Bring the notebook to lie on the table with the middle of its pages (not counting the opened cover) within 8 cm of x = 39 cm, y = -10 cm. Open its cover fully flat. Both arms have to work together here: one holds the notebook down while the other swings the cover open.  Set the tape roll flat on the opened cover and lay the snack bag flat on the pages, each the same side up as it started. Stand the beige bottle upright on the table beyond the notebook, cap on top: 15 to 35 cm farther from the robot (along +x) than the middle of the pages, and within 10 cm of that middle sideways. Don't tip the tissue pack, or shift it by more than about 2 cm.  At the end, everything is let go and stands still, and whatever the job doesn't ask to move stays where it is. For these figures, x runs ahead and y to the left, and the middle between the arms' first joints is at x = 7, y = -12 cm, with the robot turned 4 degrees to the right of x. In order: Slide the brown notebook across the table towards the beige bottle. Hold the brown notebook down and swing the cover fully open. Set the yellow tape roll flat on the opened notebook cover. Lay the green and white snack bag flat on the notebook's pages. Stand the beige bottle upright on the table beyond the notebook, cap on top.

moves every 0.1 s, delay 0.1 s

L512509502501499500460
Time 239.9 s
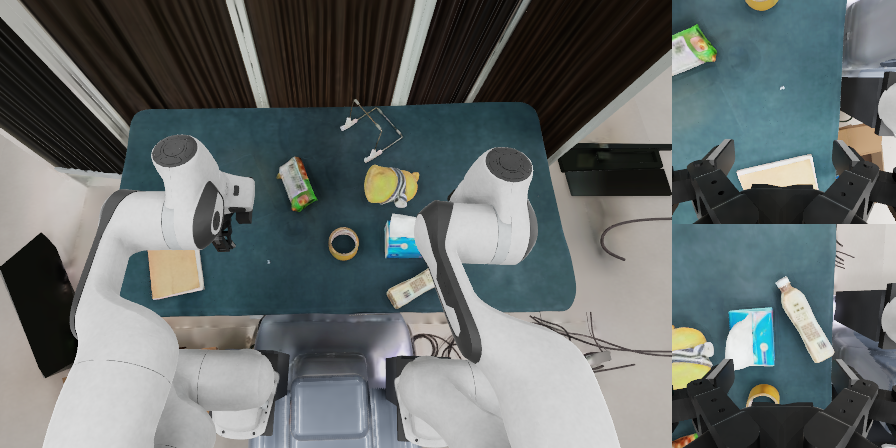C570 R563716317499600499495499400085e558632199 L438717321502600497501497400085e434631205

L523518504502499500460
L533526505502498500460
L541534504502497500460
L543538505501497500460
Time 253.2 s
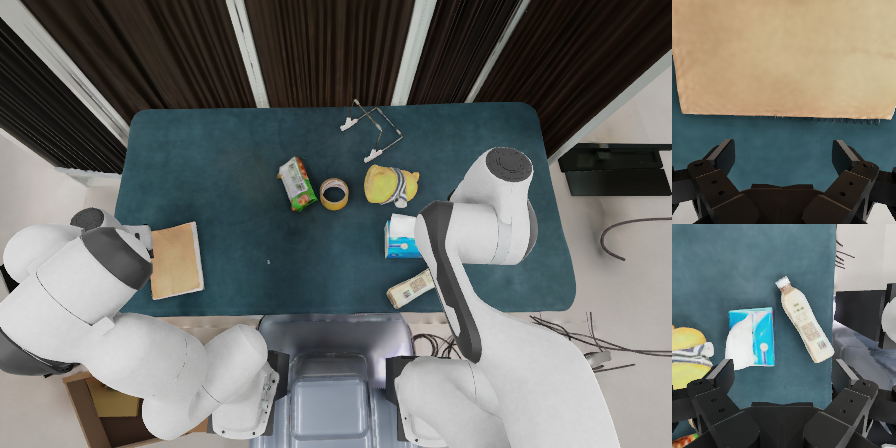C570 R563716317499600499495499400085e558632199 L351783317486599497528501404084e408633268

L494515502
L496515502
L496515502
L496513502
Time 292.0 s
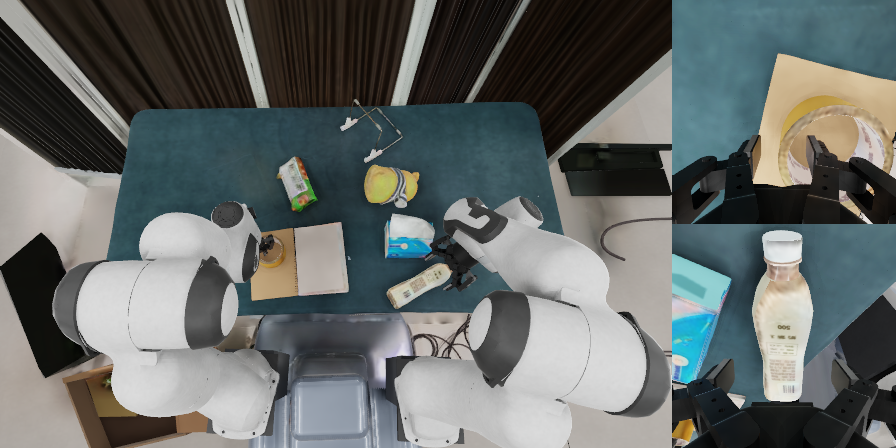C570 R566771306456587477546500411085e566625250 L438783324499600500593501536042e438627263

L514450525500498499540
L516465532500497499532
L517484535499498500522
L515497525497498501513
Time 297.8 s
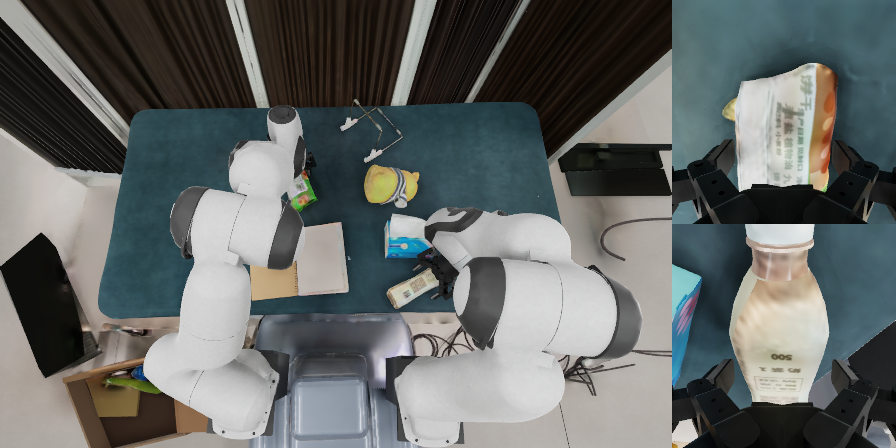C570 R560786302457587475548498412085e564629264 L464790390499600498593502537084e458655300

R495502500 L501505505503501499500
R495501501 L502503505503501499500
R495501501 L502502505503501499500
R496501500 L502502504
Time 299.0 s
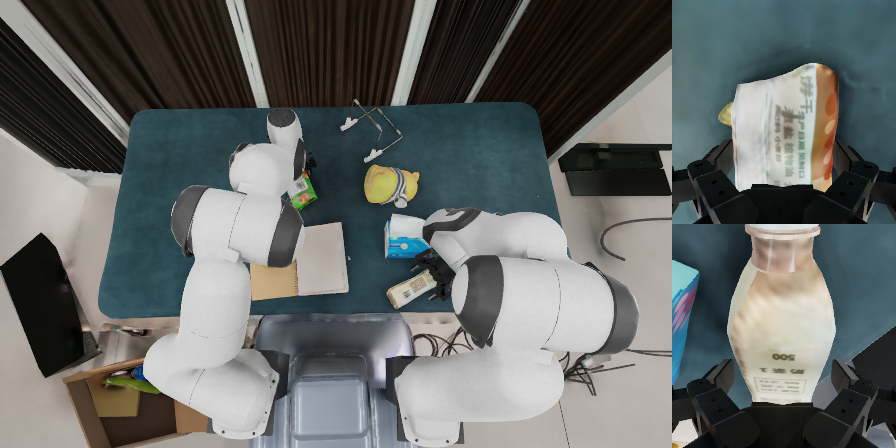C570 R559787302456587476547500412085e564629264 L464792392500600500593500536084e457656301

hold
hold
hold
R500500500500500500460 L500499499500500500460
R500500500500500500460 L500499499500500500460
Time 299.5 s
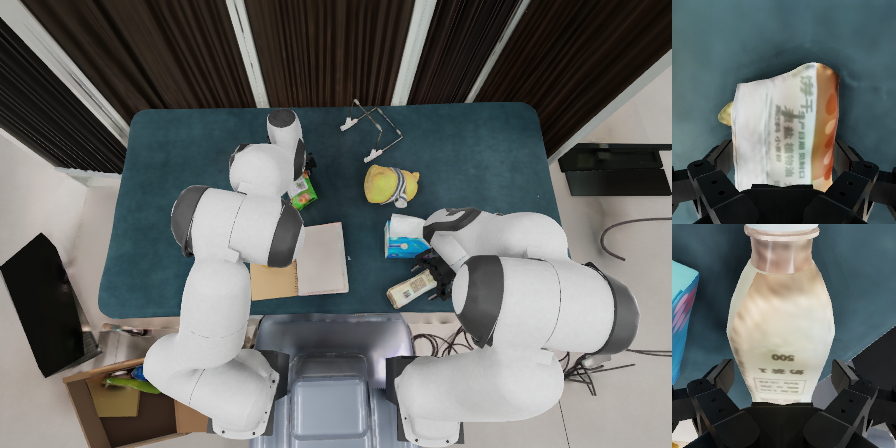C570 R559787302456587476547500412083e564629264 L464792392500600500593500536083e457656301

R500500500500500500460 L500499499500500500460
R500500500500500500460 L500500498499500500460
R500500500500500500460 L500500498499500500460
R500500500500500500460 L500500498499500500460
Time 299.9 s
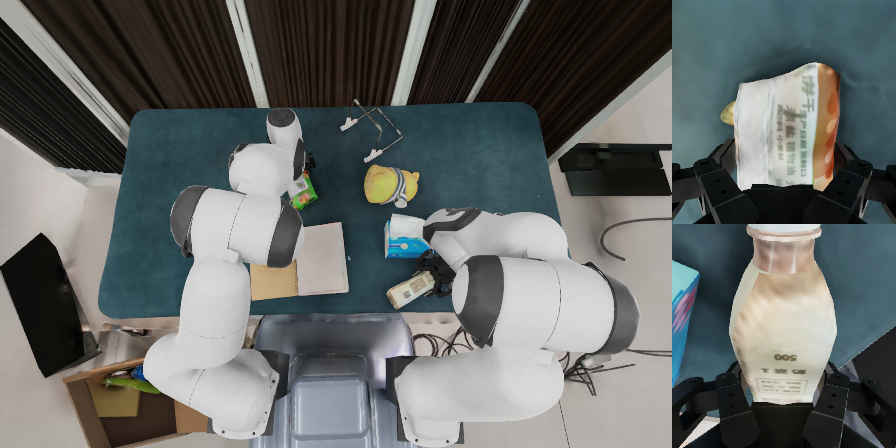C570 R559787302456587476547500412053e564629264 L464791392500600501593500536078e457655300

R499500500500500500460
R499500500500500500460
R499500500500500500460
hold
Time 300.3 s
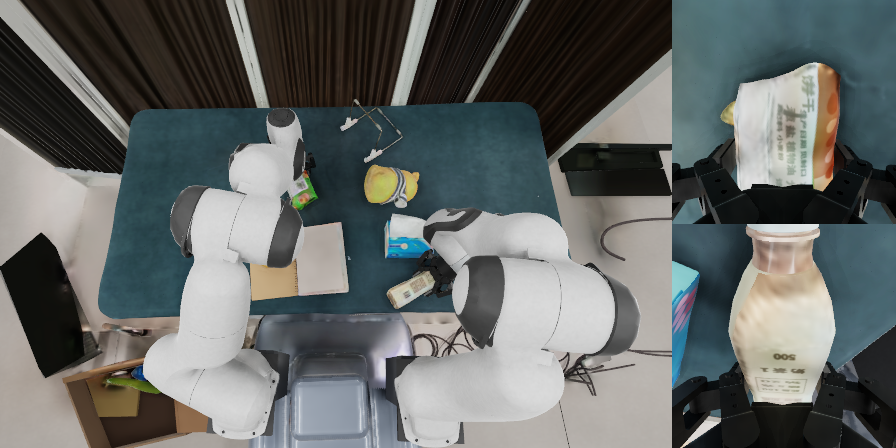C570 R559787302456587477547500412051e564629263 L464791392500600501593500536078e457655300

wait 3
R499491500 L500493498
R499482500 L500485498
R499462500 L500467498
R499441500 L500449498
R497443499 L500451497
R497453498 L498459496
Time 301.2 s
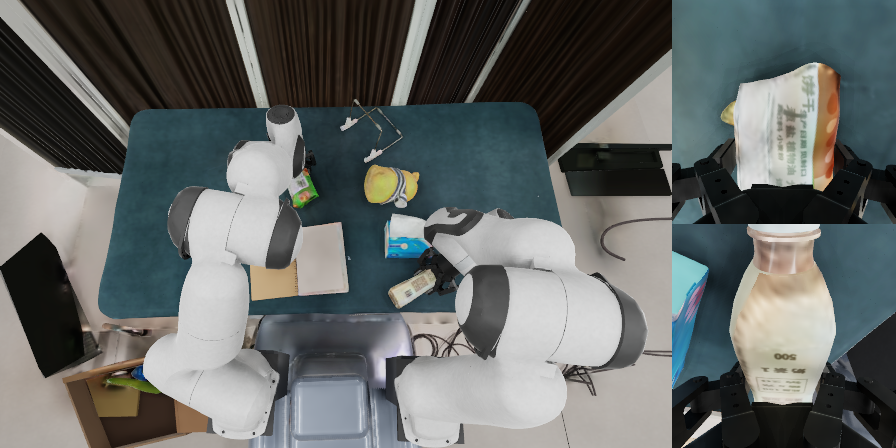C570 R560781303458587475548499413050e564627259 L465787392501600501593499536078e457653299

R497469494 L495474494
R497481491 L494485493499501503490
R498487491 L493491494499501503490
R499488493 L494491496499501503490
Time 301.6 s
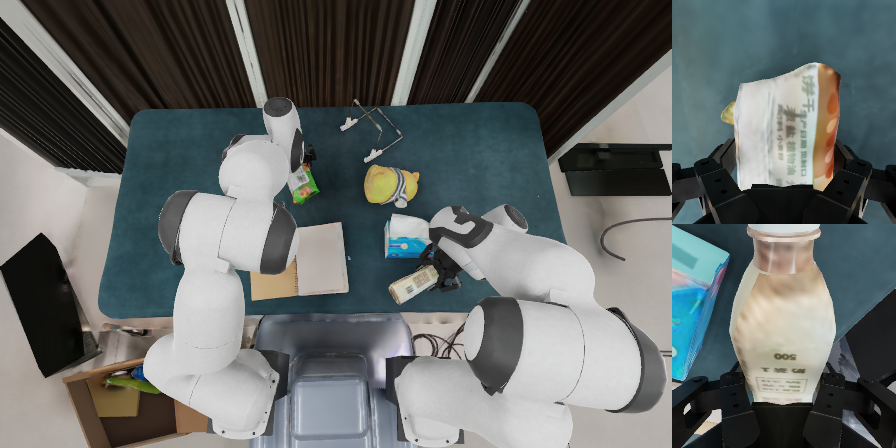C570 R559775303457587478547501412050e565625249 L465781392502600501593497536078e455650296

R499489497 L495490498
R499490499 L497490499
R498493500 L499493499
R498497500 L500497499
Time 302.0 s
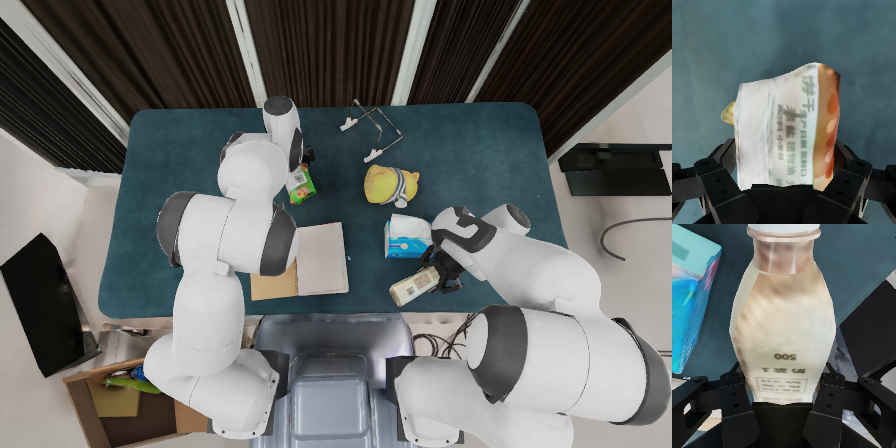C570 R559772302456587477547500412050e565624246 L463778391500600500594500534078e455649295

hold
R500502500 L501503500
R500503501 L501503501
R500502501 L500502501
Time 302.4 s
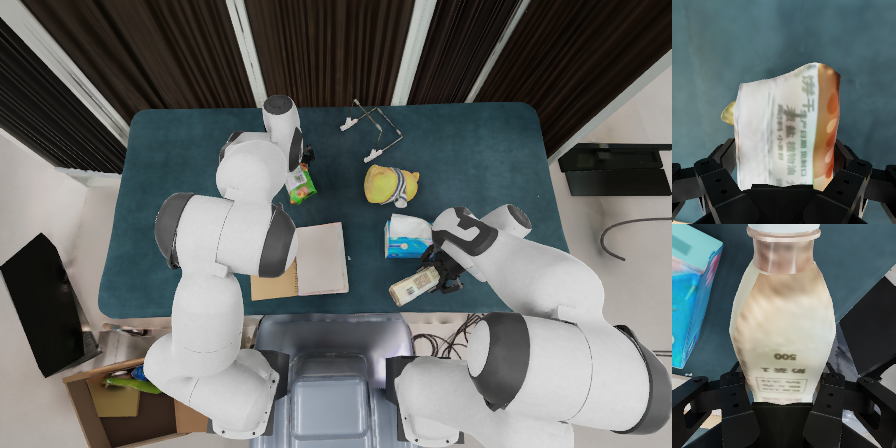C570 R559771301456587477547500412050e565624244 L464778391500600500594500535078e455648294

R500502501 L500502502
R500502501 L500502502
R501502501 L500502502
R501502501 L500502502
R501502501 L500502502
R501502501 L502501495
R501502502 L504501488500501500490
R501502502 L509500474500503500490
R501501503 L513498463501504500490
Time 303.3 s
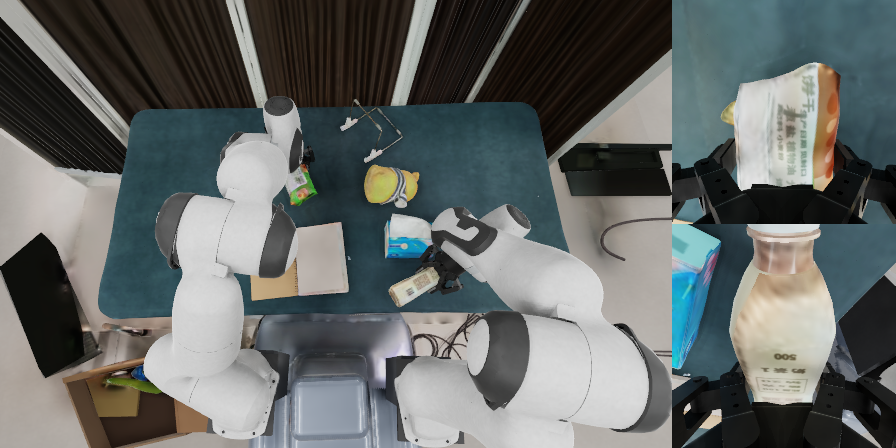C570 R559772301456587476547500412050e565624245 L464779388500600499594501534078e456647293

R501500503 L513495465502504500490
R501500503 L514492460502504499490
R501500503 L513490457502504499490
L513490452502505499490
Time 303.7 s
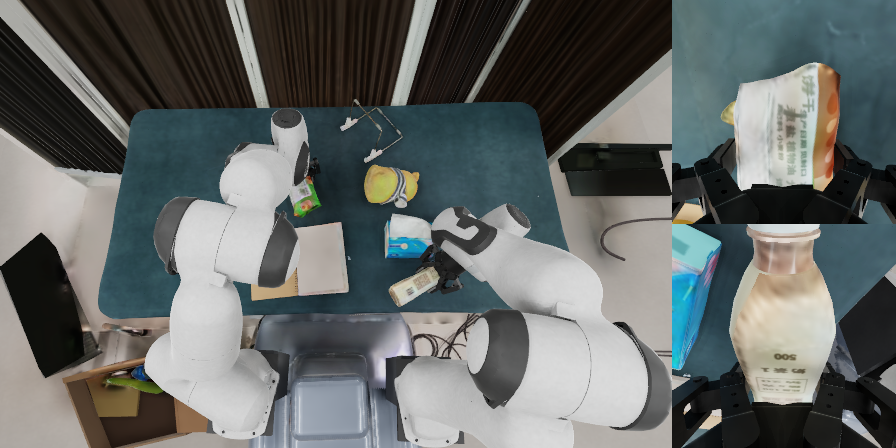C570 R559772302456587476547500412050e565624245 L469780378499600498595502530078e456644289

L511491460503504499490
L512491458503504498490
L513491457503504498490
L514492452502505498490
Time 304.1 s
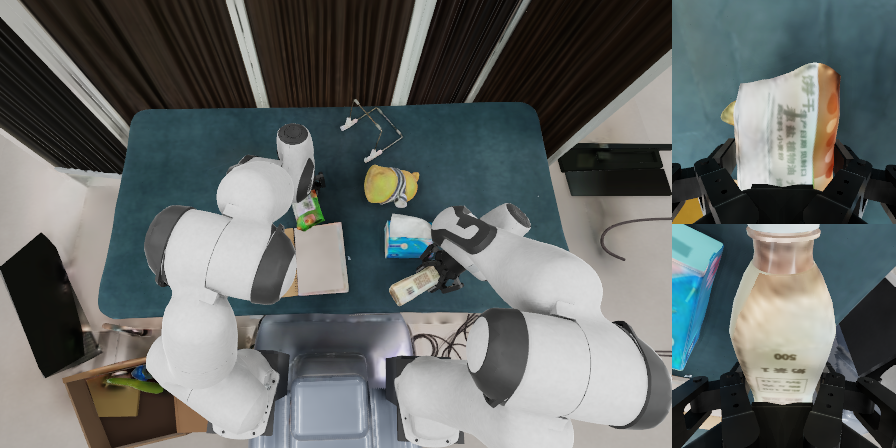C570 R559772302456587476547500412050e565624245 L472779367498600498596502526078e456639283

L512492460502504498490
L512491459503504498490
L512491458503504498490
L514491453503505498490
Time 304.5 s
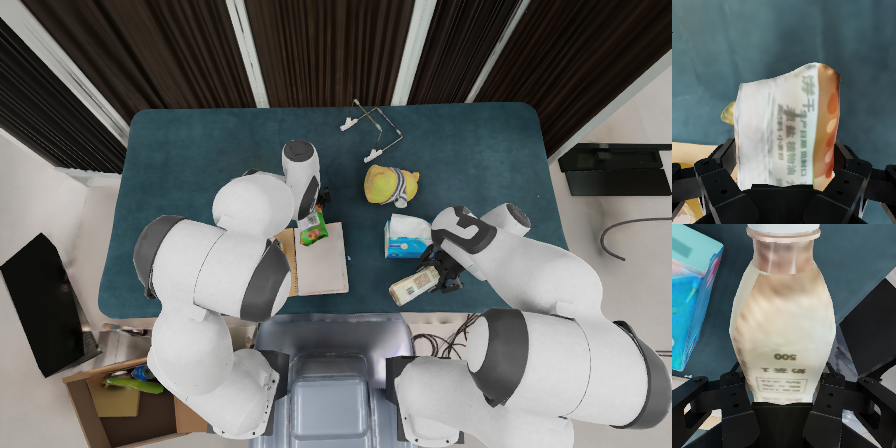C570 R559772302456587477547500412050e565624245 L476779355498600498598502522078e455635276

L512492461503504498490
L513493459503504498490
L513494458503504498490
L514495454502505498490
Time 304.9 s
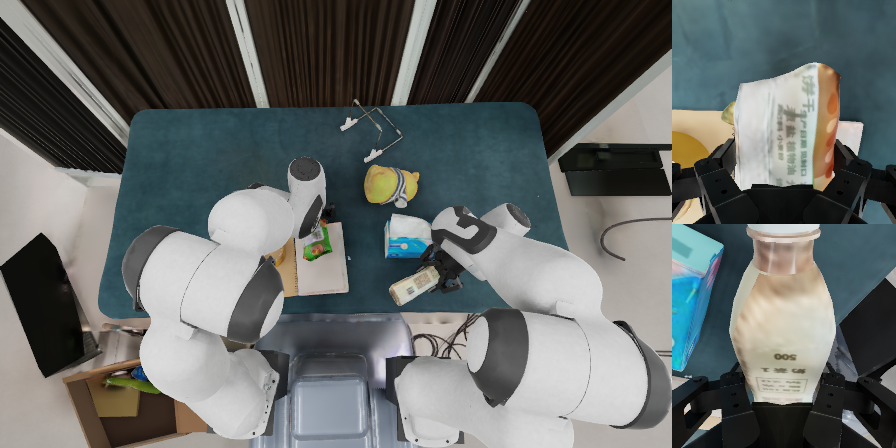C570 R559772302456587477547500412050e565624245 L480778345498600498598502518078e453632271

L512495462502504498490
L510507468503503498490
L507520475503503498490
L506532477503503498490
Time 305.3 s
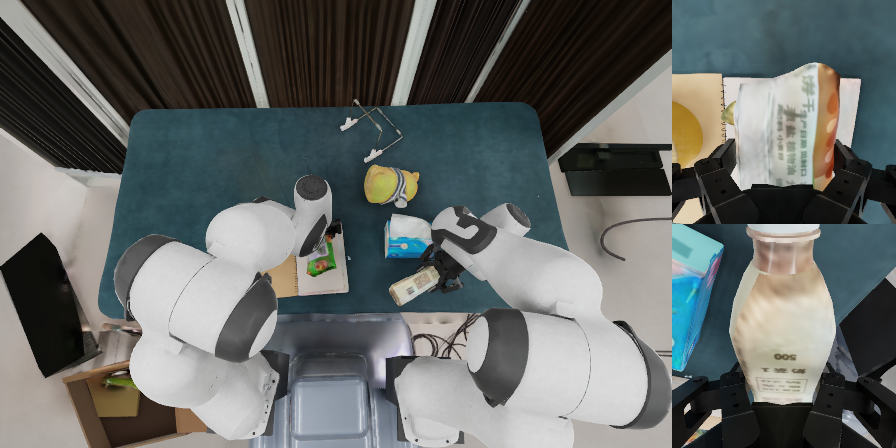C570 R559772302456587477547500412050e565624245 L484780333499600498599501514078e453631268

L505532484
L504529491
L503521499
L502514503
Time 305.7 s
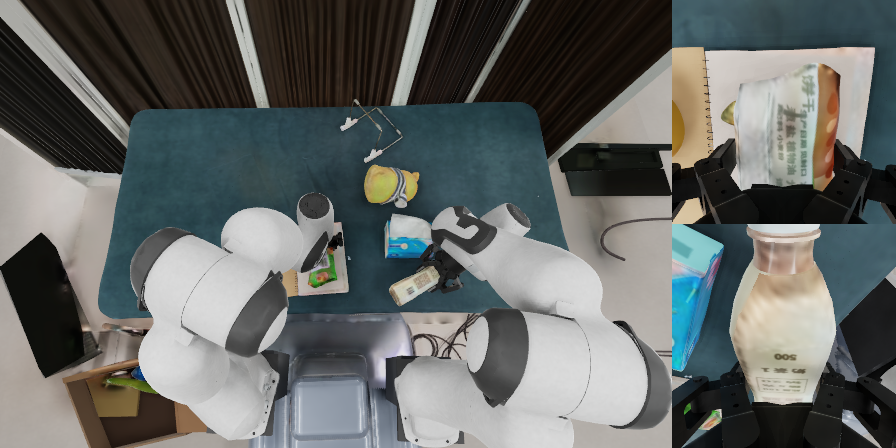C570 R559772302456587477547500412050e565624245 L484788328498600499599502512078e456632270

L502509505
L502505505
L503503506501500498514
L503503505501500498507
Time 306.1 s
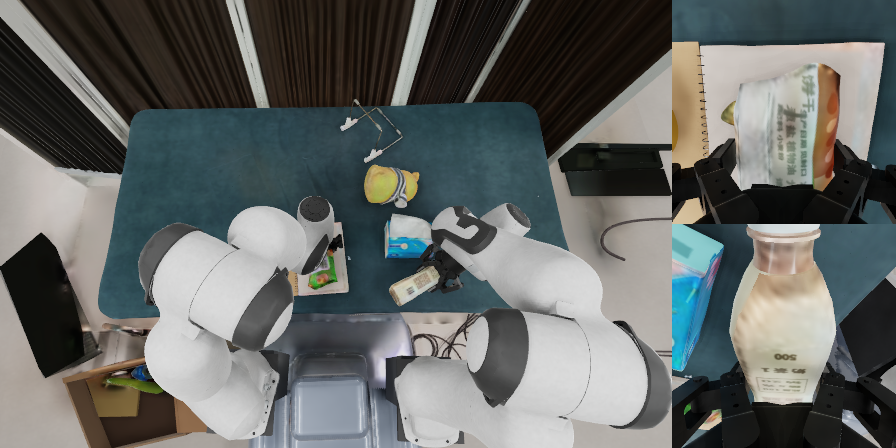C570 R559772302456587477547500412050e565624245 L484789328498600499599502513078e457633271

L503503505501500498507
L503503505
L502503505
L501503504
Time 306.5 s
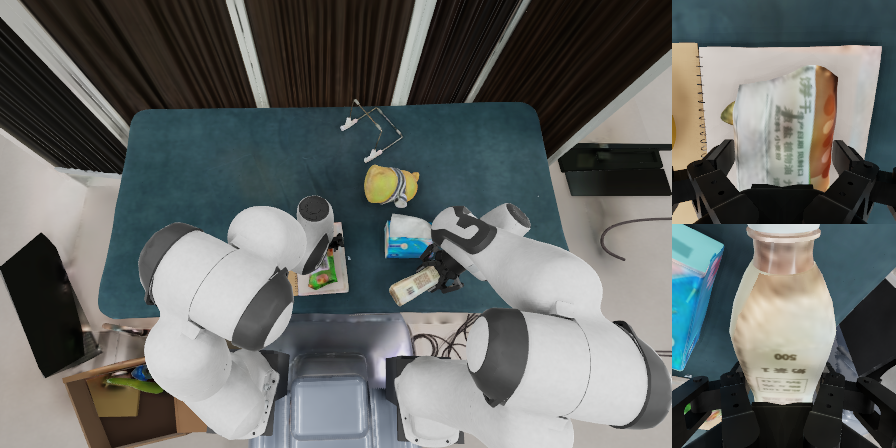C570 R559772302456587477547500412050e565624245 L485789328499600500599501513085e457633272

L501503502
L500502501
hold
hold
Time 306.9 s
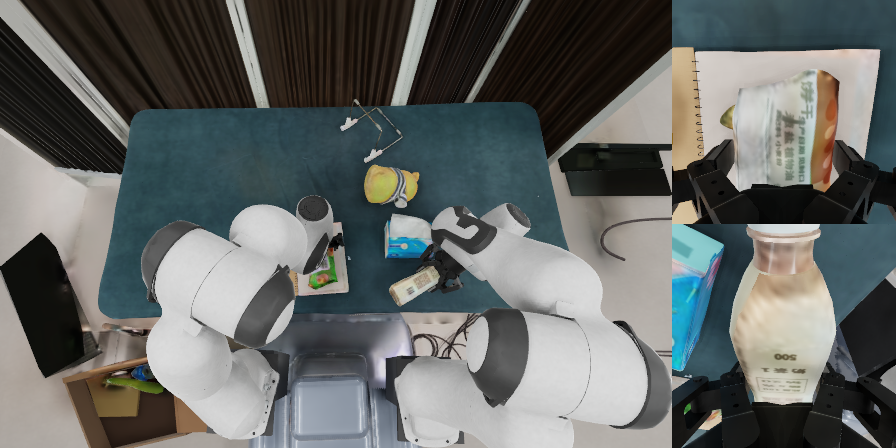C570 R559772302456587477547500412050e565624245 L485790329500600500599500513085e458634272

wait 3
L500490500
L500481500
L500466499
L499453498
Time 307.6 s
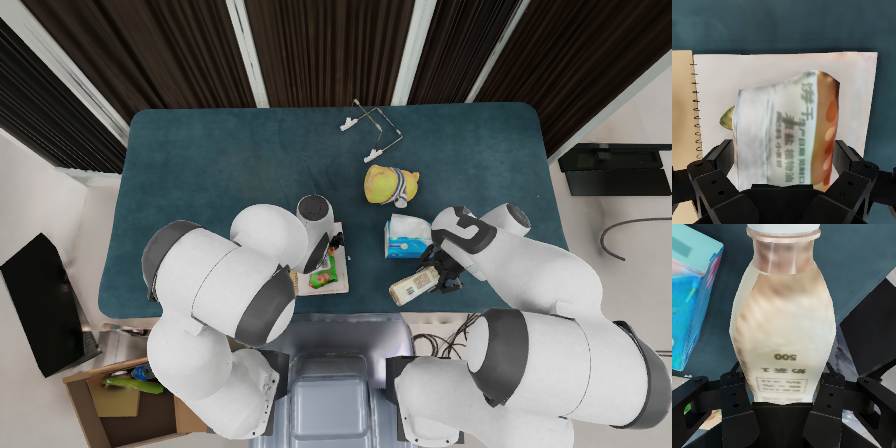C570 R559772302456587477547500412050e565624245 L485788330501600501599499512085e456633271

L498455495
R499494500 L486455492499499499500
R499488501 L474458488499499498500
R498484501 L466463485498499497500
